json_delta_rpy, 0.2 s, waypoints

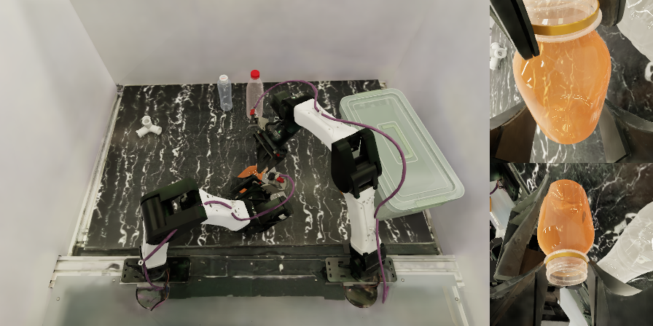R 291 -18 123, -34 67 -66, 44 -51 -74, 39. L 263 47 63, 95 15 -28, -11 -67 -73, 56. Camera -171 19 944, 50 2 -86, 0 -100 -2

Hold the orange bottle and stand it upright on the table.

{"right": {"position": {"x": 0.9, "y": -0.1, "z": -1.2}, "rotation": {"roll": 0.5, "pitch": -0.6, "yaw": 0.1}, "grip": 0.67}, "left": {"position": {"x": 0.2, "y": -4.0, "z": 5.8}, "rotation": {"roll": -2.0, "pitch": -0.6, "yaw": 0.0}, "grip": 0.18}}
